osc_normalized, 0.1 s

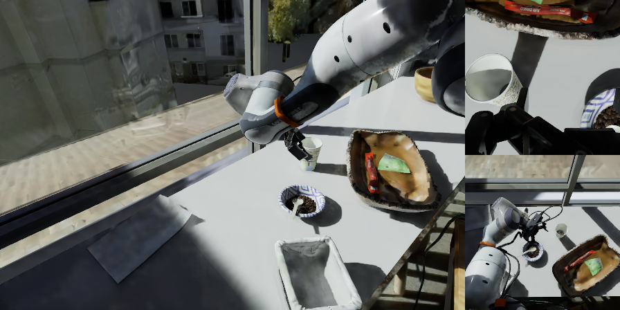R 558 -153 174, -45 -53 -72, -59 78 -20, 88. Camera 318 566 648, 50 -66 -55, -82 -57 -5

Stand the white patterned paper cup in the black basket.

[0.026, -0.035, -0.012, -0.005, 0.022, 0.040, -0.99]
